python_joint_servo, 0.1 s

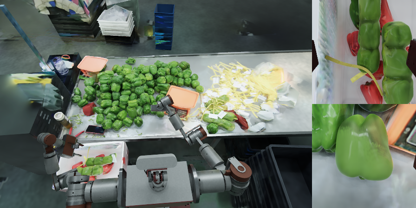R joints 158 -107 -111 -46 1 93 32, 665 -65 110, 42 -4 -91, -10 -100 0, 83. L joints -101 -54 67 -116 -75 129 68, 335 572 139, 1 -44 -90, -100 0 -1, 72. Camera -134 -2 1368, 57 -2 -82, -7 -100 -3
right.servo_j([2.764, -1.865, -1.941, -0.800, 0.014, 1.618, 0.553])
right.gripper.move(0.083)
left.servo_j([-1.757, -0.946, 1.175, -2.026, -1.308, 2.260, 1.186])
left.gripper.move(0.072)

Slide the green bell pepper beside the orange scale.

right.servo_j([2.763, -1.866, -1.942, -0.794, 0.012, 1.611, 0.560])
right.gripper.move(0.084)
left.gripper.move(0.071)
